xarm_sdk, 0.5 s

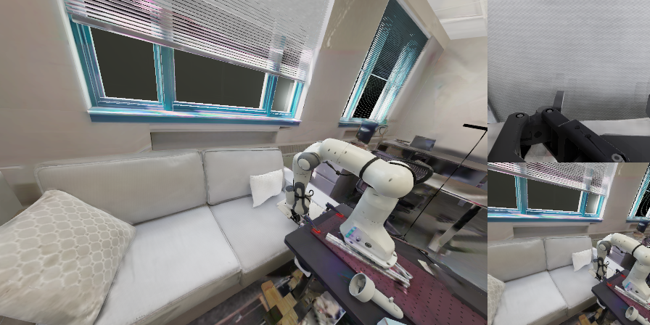R 402 -157 20, -11 -33 -94, 99 -11 -8, 100. Camera -106 819 946, 73 -53 -44, -53 -84 14
arm.set_servo_cartesian([402.4, -156.5, 19.8, -175.3, 20.1, 85.5])
arm.set_gripper_position(824)

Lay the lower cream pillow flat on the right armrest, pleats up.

arm.set_servo_cartesian([410.7, -186.5, 8.6, -175.6, 19.7, 87.2])
arm.set_gripper_position(821)
